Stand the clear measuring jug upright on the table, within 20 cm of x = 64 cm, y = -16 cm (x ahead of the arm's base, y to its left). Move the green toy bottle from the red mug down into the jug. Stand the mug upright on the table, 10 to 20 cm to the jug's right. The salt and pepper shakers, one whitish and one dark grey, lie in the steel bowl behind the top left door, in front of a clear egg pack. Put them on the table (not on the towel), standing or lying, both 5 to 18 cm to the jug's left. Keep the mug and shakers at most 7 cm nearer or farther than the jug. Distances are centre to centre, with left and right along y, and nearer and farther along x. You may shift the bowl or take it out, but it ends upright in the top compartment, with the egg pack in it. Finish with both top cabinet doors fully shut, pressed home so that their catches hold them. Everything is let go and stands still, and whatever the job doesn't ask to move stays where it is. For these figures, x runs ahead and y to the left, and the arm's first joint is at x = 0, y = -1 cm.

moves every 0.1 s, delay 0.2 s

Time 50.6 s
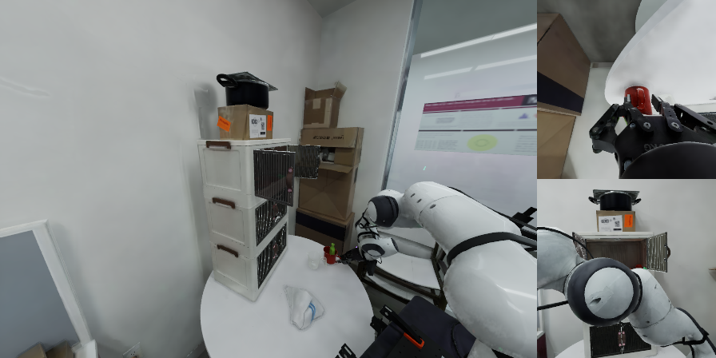C516 R613694464449570551430500429050e611557368

R497437508498496497509
R491433515497496497500
R487433517496496496500
R485434518495495496500
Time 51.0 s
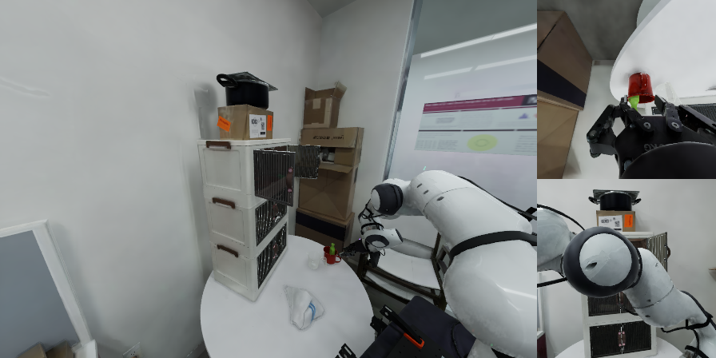C516 R616679466449570550430501428062e611545367

R488456510496496497500
R492477502497498498500
R496496495497499498500
R499506491497499498500
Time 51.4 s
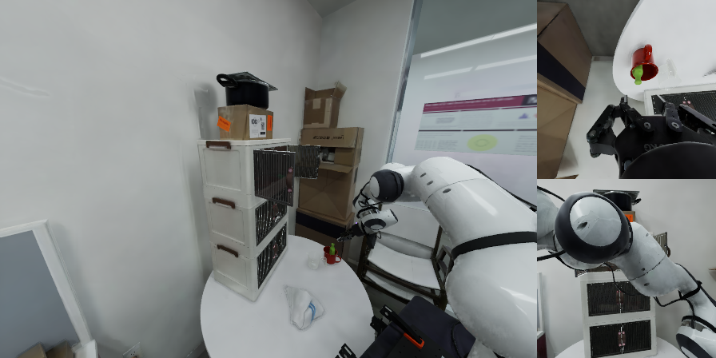C516 R613660473449572547433501426062e608534366

R499507493498499498500
R498504496
R498502499
R498501500
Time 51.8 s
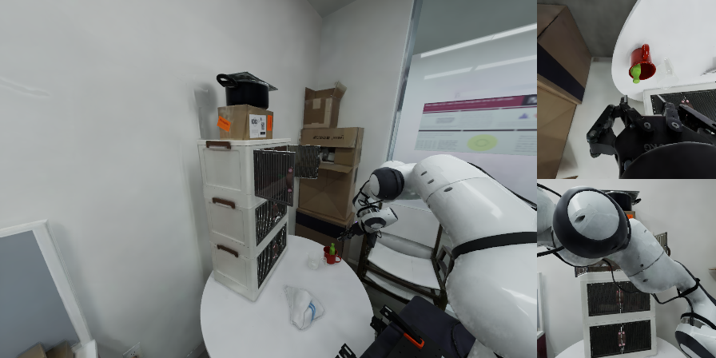C516 R613659472449573546433500426062e607533366

hold
hold
hold
R502500501
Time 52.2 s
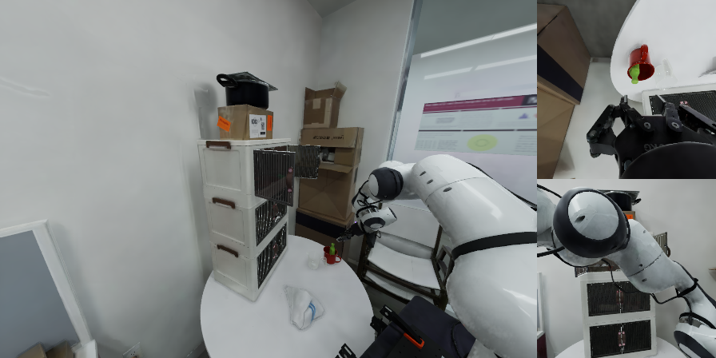C516 R612660471449573545434500425062e606533366

R502500501
hold
hold
hold
hold
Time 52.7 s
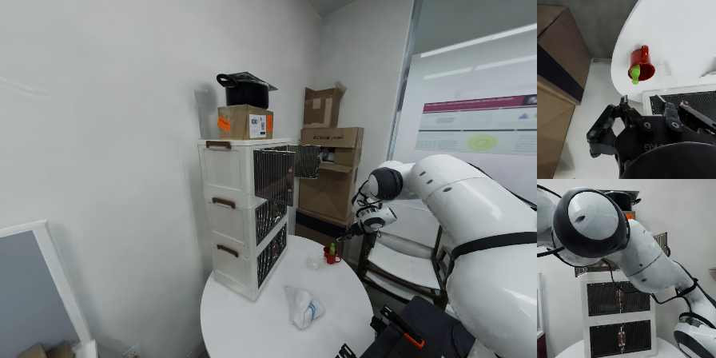C516 R612660472450574545433500425062e606533366

hold
R498505502
R497509503
R495523506
R493536509
R490548514
R489555519
R492544519
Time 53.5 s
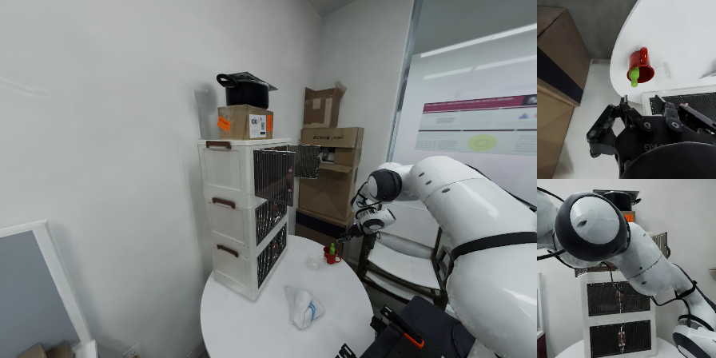C516 R611664471450574544434500425062e606535367

R491538522
R490532525
R489526526
R489524524
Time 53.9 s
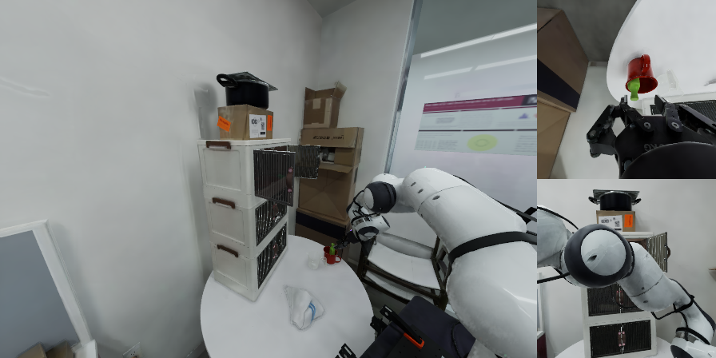C516 R608675473450575543434499425062e605546368

R493519518
R496514513
R499510510
R501507509
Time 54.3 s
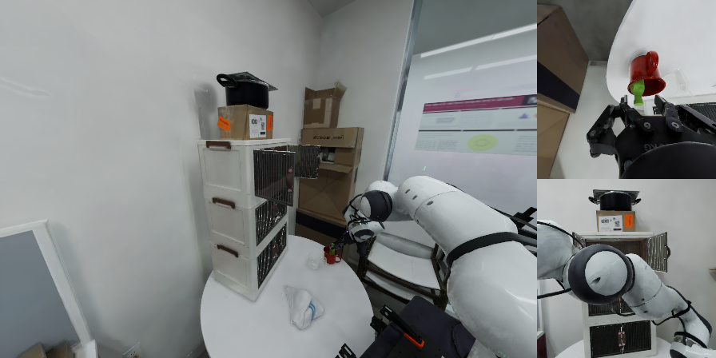C516 R605680477450575544434500425062e605553369

R501506508
R501507507
R501507505501500501460
R501505504501500501460
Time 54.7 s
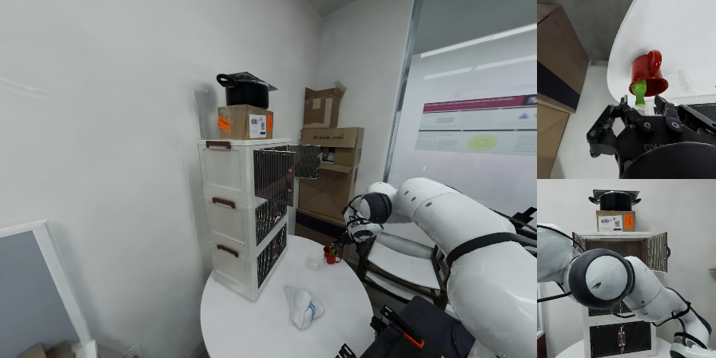C516 R604681478450574545433500425062e604555369

R501502503501500501460
R500499502501500501460
R500498501500500501460
R499497500500499501469
